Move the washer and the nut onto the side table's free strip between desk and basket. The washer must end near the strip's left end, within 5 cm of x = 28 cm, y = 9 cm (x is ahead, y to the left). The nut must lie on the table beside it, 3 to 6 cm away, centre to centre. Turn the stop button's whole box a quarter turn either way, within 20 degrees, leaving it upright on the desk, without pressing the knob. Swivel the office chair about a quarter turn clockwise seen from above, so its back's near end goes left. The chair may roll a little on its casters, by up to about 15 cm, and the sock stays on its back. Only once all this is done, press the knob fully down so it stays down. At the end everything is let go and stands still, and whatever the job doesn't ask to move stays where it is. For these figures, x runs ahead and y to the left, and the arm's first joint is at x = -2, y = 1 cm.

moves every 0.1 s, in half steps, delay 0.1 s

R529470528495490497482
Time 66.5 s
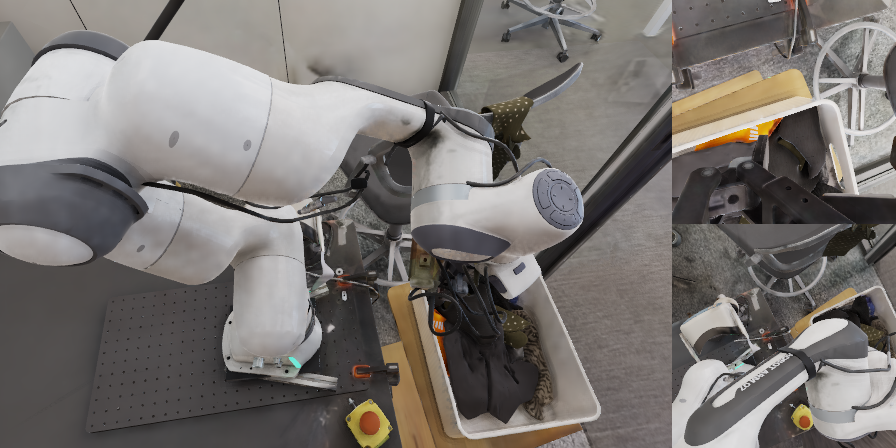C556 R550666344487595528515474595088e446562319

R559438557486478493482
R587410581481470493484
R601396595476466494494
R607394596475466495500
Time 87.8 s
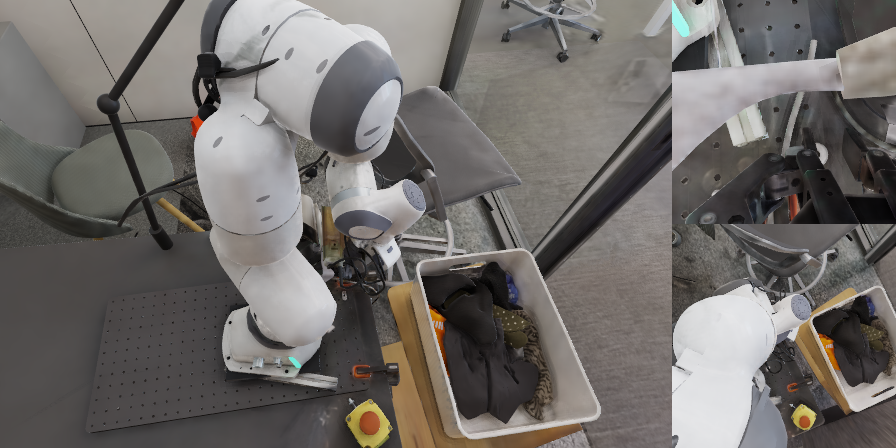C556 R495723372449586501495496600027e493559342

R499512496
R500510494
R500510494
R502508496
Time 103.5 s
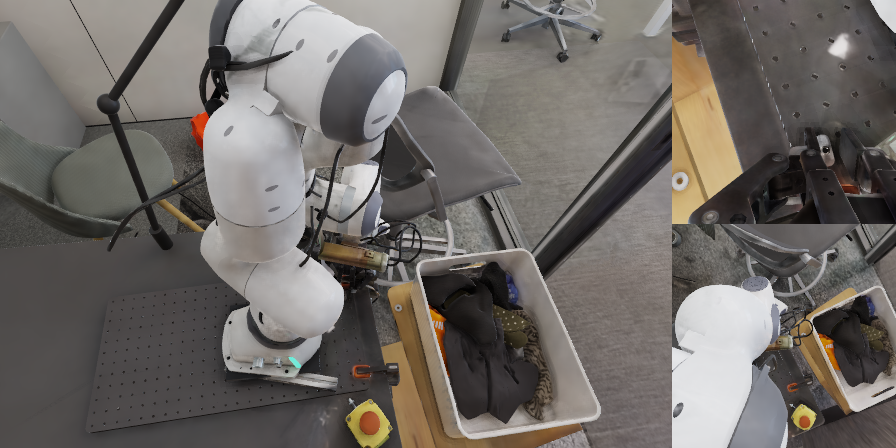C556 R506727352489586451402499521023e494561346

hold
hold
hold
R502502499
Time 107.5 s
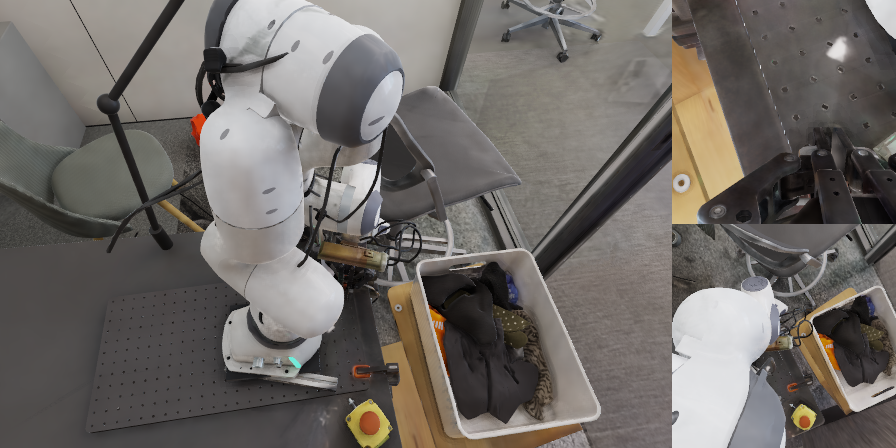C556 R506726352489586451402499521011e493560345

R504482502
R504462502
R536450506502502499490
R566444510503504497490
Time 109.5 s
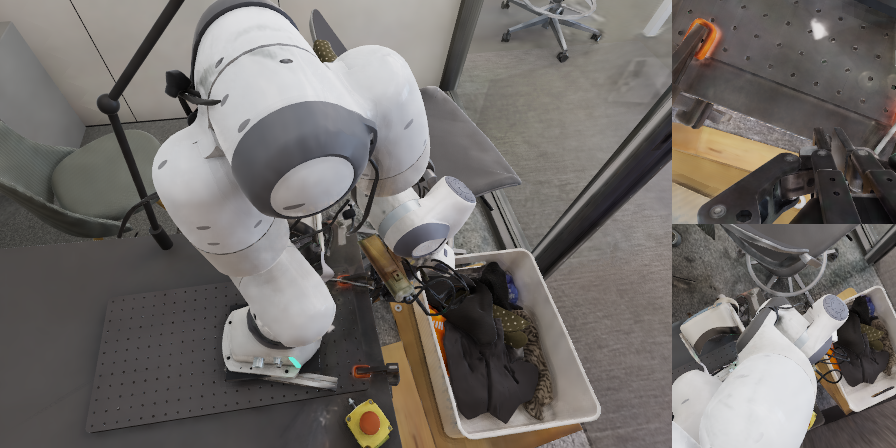C556 R525713346462591482454499589010e488557326

R555548482503550476490
R562580484504544465490
R560610484505536459490
R551628480504532458490
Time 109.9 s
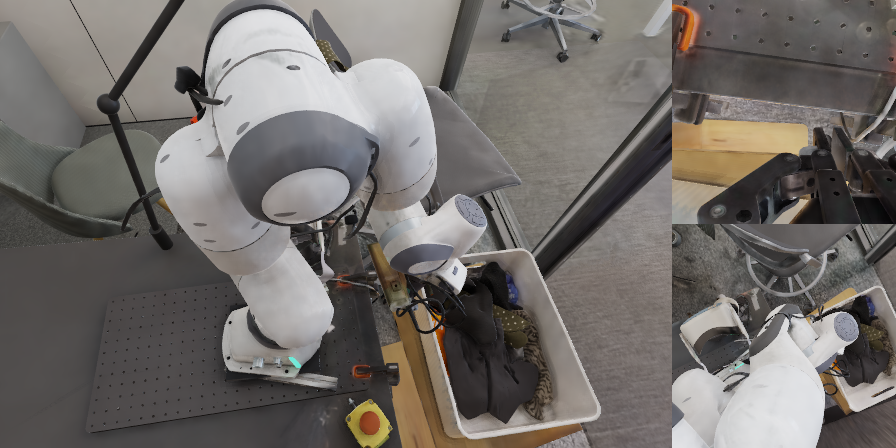C556 R532718347471596496476497597010e491558326

R546628477501520455490
R542626475497510453490
R534622479496504459490e729624516
R529618488500502466490e728644494
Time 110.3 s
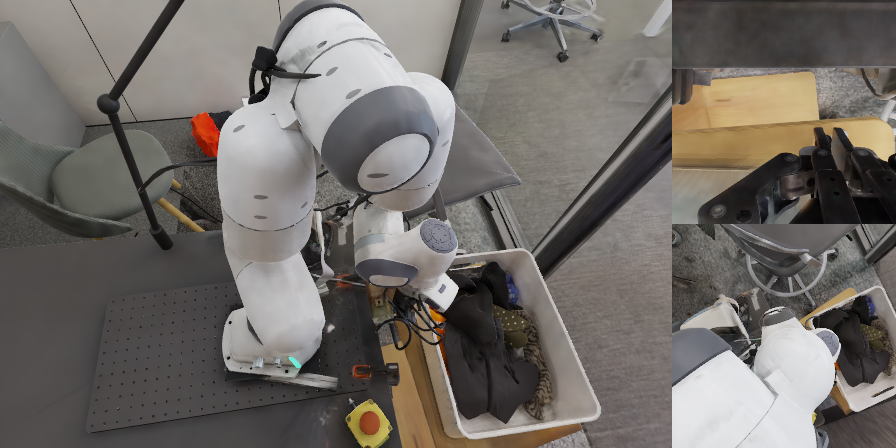C556 R539731345494600500486499599010e508564336

R514608498503502479490
R509596508505502490490
R510572515506500498490
R513550518
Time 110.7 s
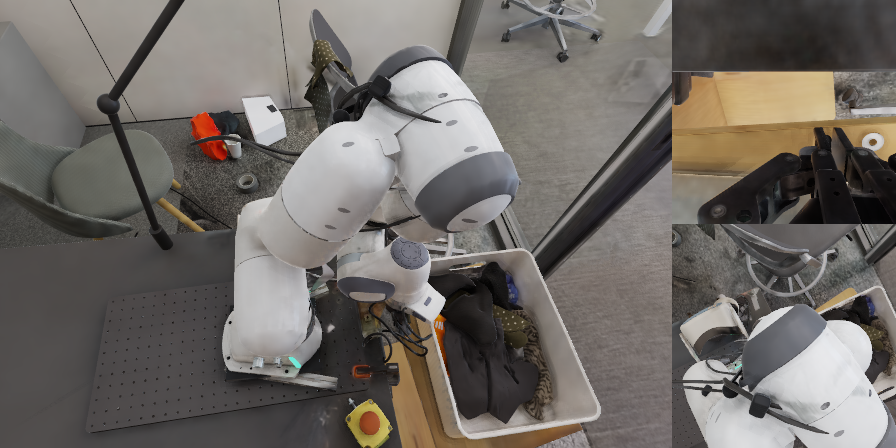C556 R541743342506600499487502599010e530577336

R513530515
R510520512
R508516509
R505516509
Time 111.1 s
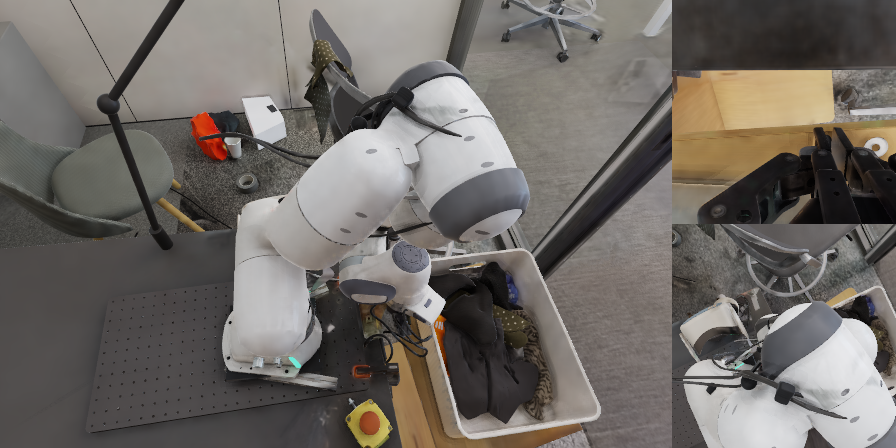C556 R542746344506600500487501599010e535582336

R504514507
R501512504
R500508503
R500504503
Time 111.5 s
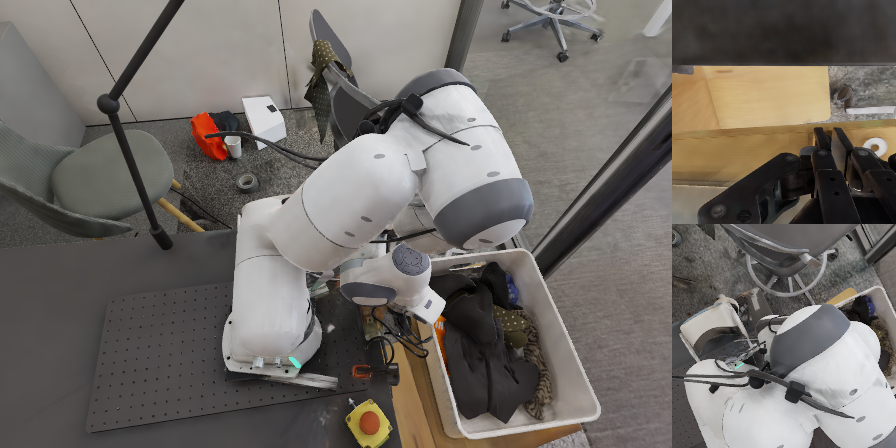C556 R542747344506600501486500599010e537583335

hold
hold
R501496502
hold
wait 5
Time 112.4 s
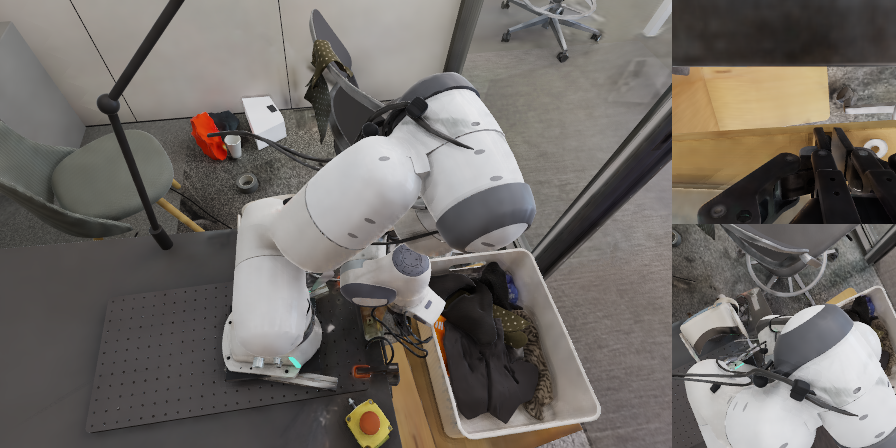C556 R543748345506600502486499599010e538585335

hold
hold
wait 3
R496498498
R494500500
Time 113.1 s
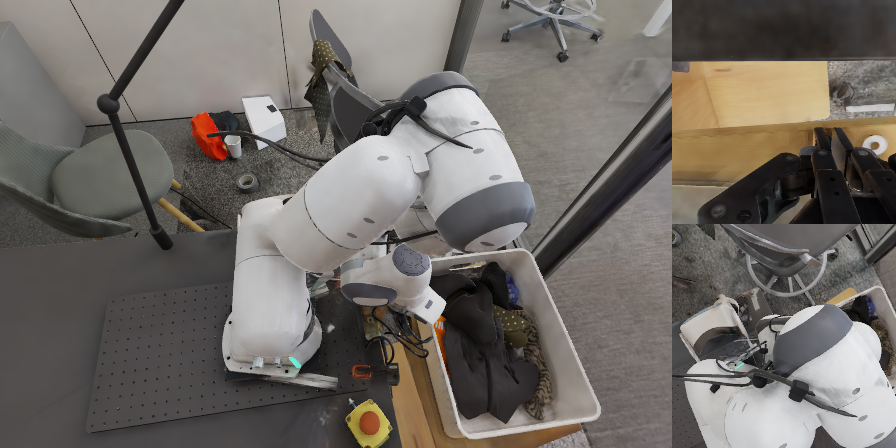C556 R543748345507600502486499599010e538584335

R494500500
R493500498498500501514
R495500497498500501511
R497500497498500501511
R499500496
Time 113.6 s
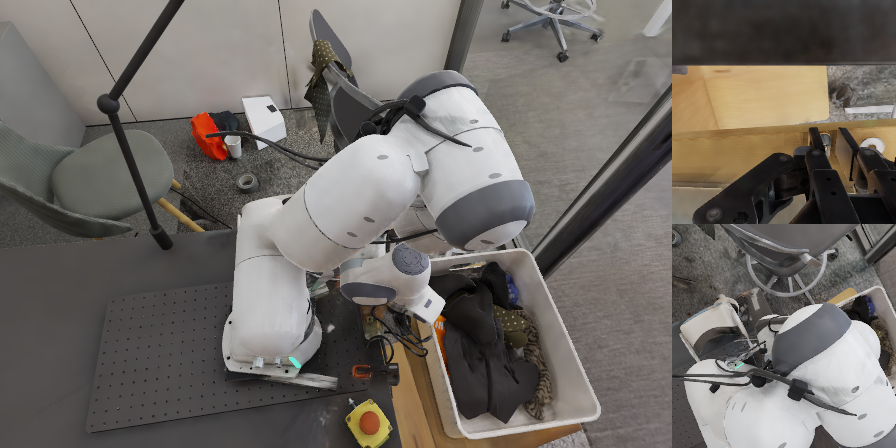C556 R542748345506600502486499599020e537584335

R500500494
R502500496
R502500496
hold
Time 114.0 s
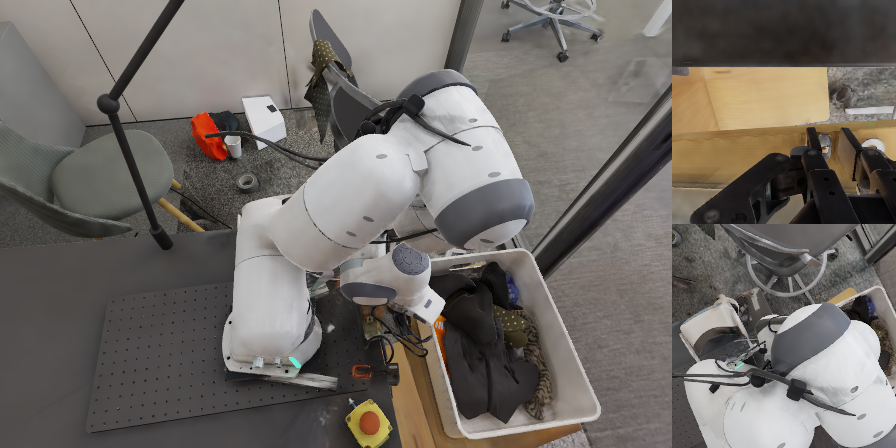C556 R542748345506600501486499599021e537584335

hold
hold
hold
R492482499504500505500
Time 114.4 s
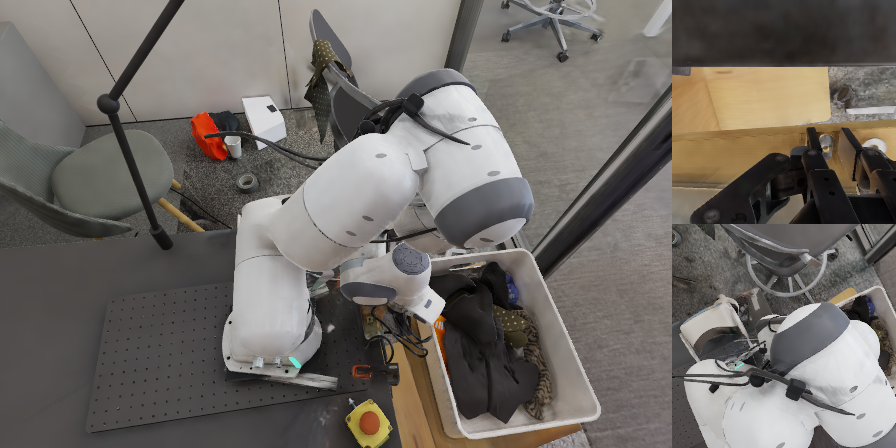C556 R542748345506600501486500599021e537584335

R485464497508500512500
R476432497509500523500
R475406498511498532500
R474380491507490539500
